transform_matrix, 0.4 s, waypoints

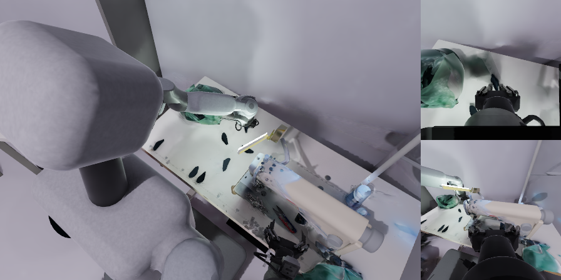R 292 -330 227, 78 23 -58, 26 -96 -2, 89. L 656 57 14, 35 11 -93, 31 -95 0, 24. Camera -26 -281 1159, 39 32 -86, 62 -79 -2
right matrix: 0.562 0.264 0.784 0.292 0.139 -0.964 0.225 -0.330 0.815 -0.017 -0.579 0.227; gripper: 0.089
left matrix: 0.883 0.313 0.350 0.656 0.291 -0.950 0.114 0.057 0.368 0.001 -0.930 0.014; gripper: 0.024

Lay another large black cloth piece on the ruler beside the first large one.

left matrix: 0.915 0.176 0.363 0.590 0.165 -0.984 0.063 0.077 0.368 0.002 -0.930 0.053; gripper: 0.022
